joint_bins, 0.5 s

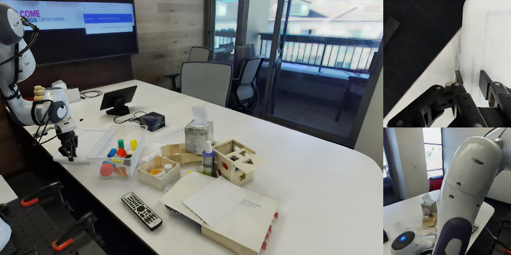R joints 54 57 -5 -102 11 159 93, 411 461 34, 0 1 -100, 79 61 1, 27. Camera 41 -599 649, 69 58 -43, 64 -77 -1

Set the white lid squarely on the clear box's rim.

135 80 117 102 122 106 130 1
